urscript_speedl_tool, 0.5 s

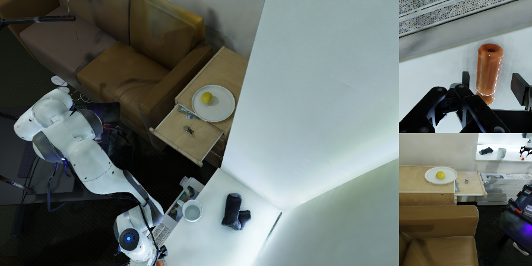R -192 1247 2, 14 97 -20, 82 0 57, 55. Camera 1354, -1 89 46, 100 1 0

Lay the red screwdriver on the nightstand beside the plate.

speedl(in_tool([0.002, 0.000, 0.025, -0.01, 0.01, 0.00]), a=5)
rq_move(94)
